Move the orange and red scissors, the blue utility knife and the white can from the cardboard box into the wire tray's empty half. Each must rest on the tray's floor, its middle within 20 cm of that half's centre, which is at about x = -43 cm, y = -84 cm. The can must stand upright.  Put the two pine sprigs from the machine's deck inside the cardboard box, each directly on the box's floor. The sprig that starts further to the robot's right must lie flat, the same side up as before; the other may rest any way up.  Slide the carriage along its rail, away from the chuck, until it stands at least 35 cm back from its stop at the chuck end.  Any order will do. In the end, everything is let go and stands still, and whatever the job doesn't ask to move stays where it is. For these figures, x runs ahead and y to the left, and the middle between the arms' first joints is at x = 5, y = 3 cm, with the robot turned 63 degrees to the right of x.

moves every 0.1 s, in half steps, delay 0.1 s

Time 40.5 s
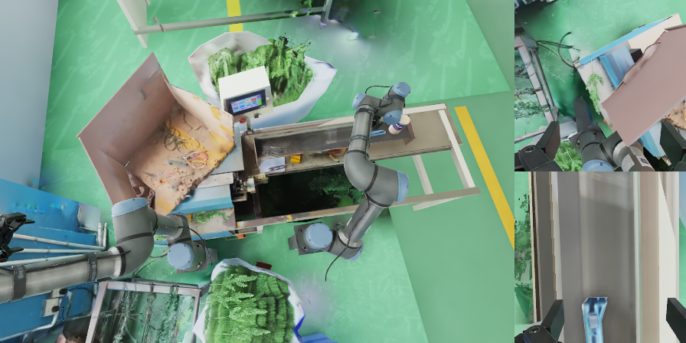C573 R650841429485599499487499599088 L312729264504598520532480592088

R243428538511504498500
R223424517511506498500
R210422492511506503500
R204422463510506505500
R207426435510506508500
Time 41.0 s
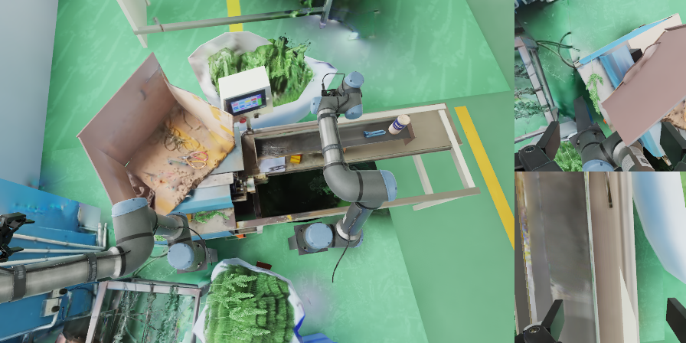C573 R589825433485599508491491599088 L312729264504598520532480592088

R216432408509506511500
R233436386508506514500
R254442366505506516500
R279448350503506517500
R307456342501504516500
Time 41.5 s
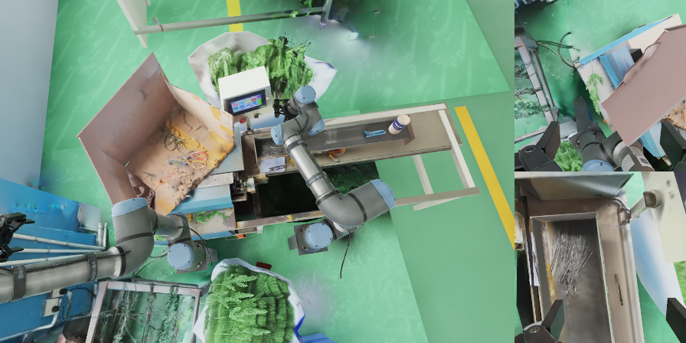C573 R527810410476596514497484599088 L312729264504598520532480592088

R338464342499502517500
R365470348497502518500
R391476358496502517500
R416480376495502515500
R437486398495502510500
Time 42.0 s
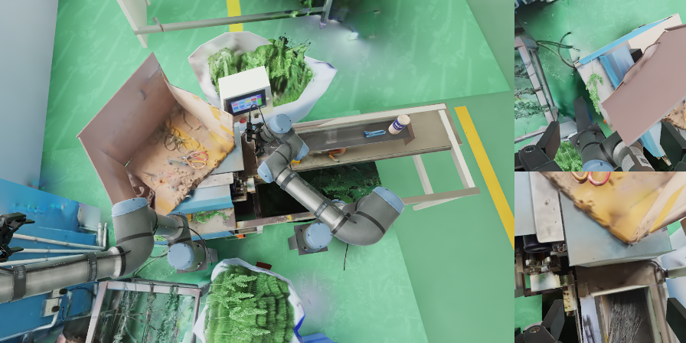C573 R494802375464592514501486599088 L312729264504598520532480592088

R458492425495502508500
R474496455
R491498482
R498500497
hold
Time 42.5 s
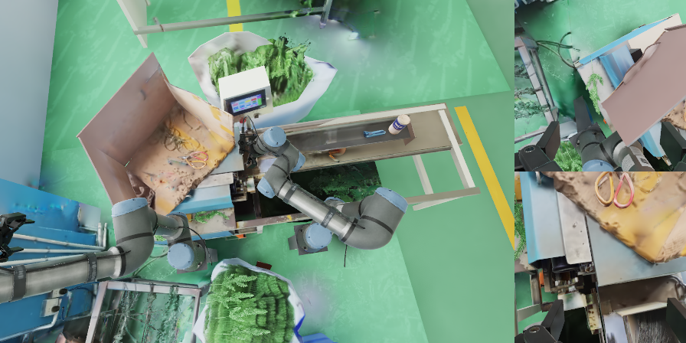C573 R486800362460591512503488599088 L312729264504598520532480592088

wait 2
R490502504
R464506513499500503500
R424512529498500504500
R383522542495500508500
R350536554495500508500
R324556558494500509500
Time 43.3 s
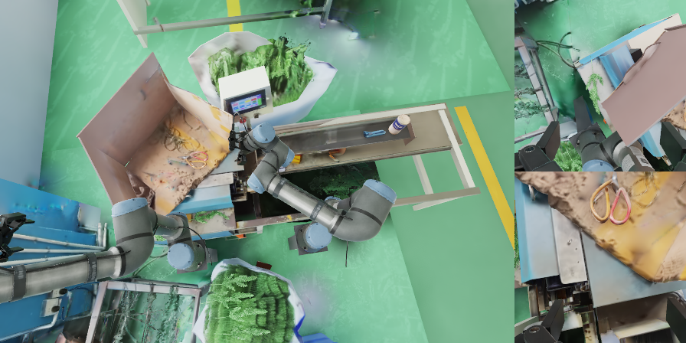C573 R475802366458590511503490599088 L312729264504598520532480592088

R309576556494500509500
R301598551494500509500
R303616543494500509500
R312628535493498507500
R329634524493498507500
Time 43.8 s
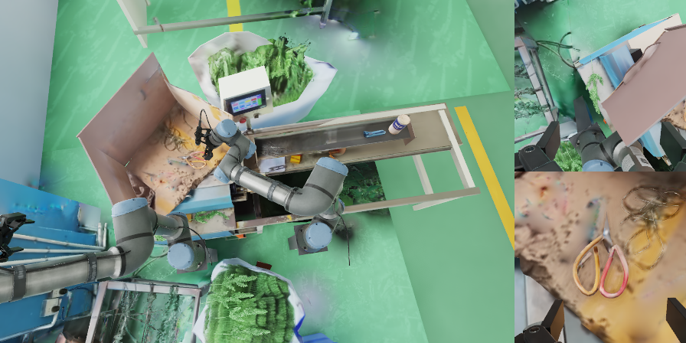C573 R428824379451587506504495600088 L312729264504598520532480592088

R352630517493500507500
R380620509494500506500
R412596503496500505500
R445562499
R476526499
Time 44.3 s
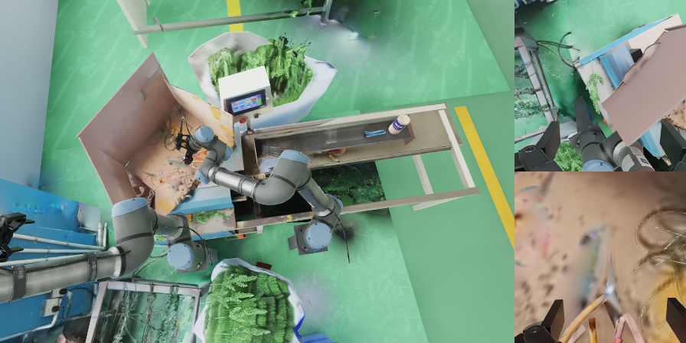C573 R399850382447585502503500600088 L312729264504598520532480592088

R493506500
hold
hold
hold
R494510501500500500460
R488522503500500500460
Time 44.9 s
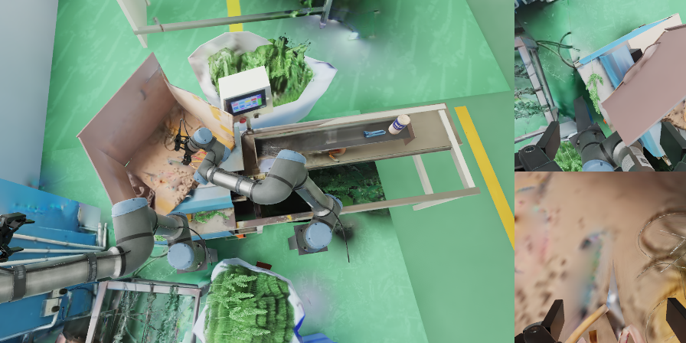C573 R397852382447585502503500600087 L312729264504598520532480592088

R483528503498500501462
R482528502498500501479
R487520501500500500494
R488522503
R487524501
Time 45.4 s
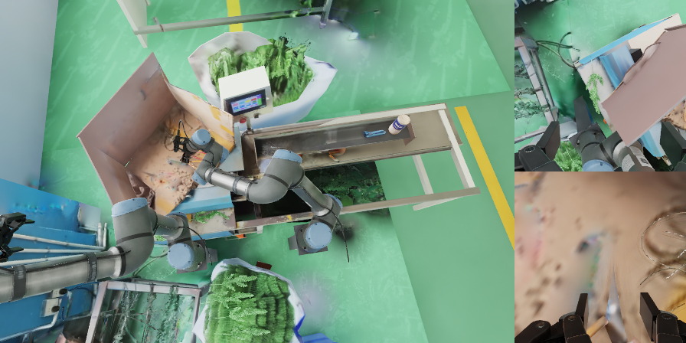C573 R394857382447585501503500600048 L312729264504598520532480592088

R482530502
R482528502498502501500
R488520503
R496510500500502500460
R499502498500500500460
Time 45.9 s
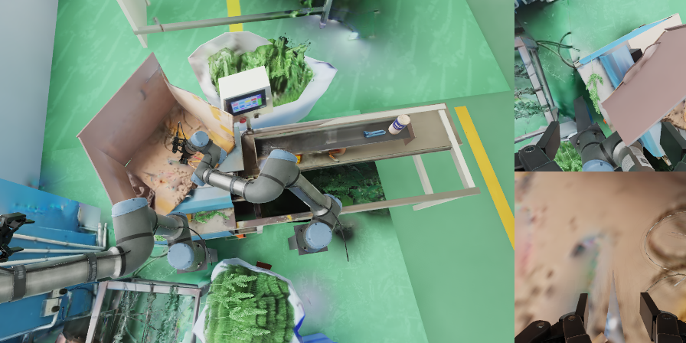C573 R391863383447585502504501600048 L312729264504598520532480592088

R500500500500500500460
R500500500500500500471
R501500502500500500486
R501500502500500500486
R500500500500500500486
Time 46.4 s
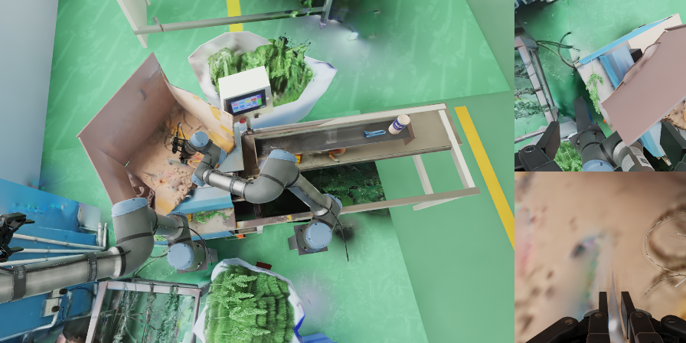C573 R391863383447585502504500600014 L312729264504598520532480592088

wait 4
R500460500
R500420500
R529390489
R560394479
R584400471
R585400473
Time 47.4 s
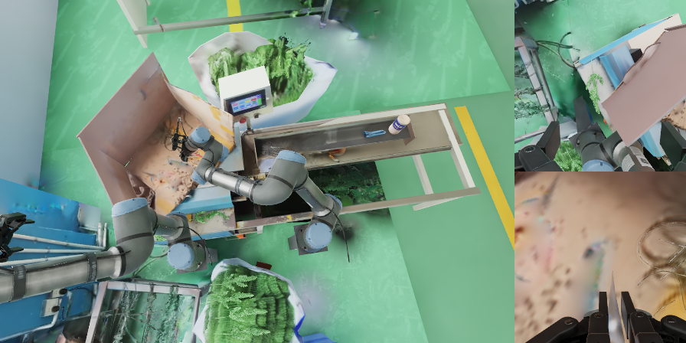C573 R397846380447585502504500600014 L312729264504598520532480592088

R553436483
R524472492
hold
hold
R517494501499502498490
R560476502498512497490
